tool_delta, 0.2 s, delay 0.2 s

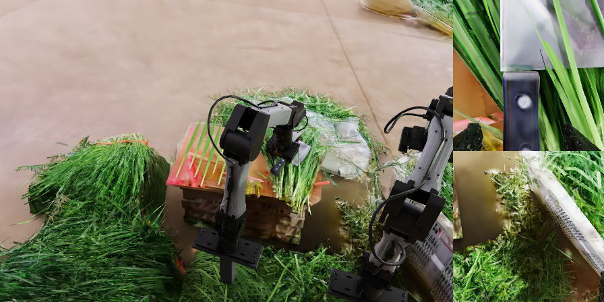R 538 661 751, 19 87 45, 93 -1 -37, 94. L 194 880 961, 5 98 18, 84 5 -53, 51. Camera 976, 0 65 76, 100 0 0

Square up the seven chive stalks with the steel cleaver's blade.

L496497511501499499500
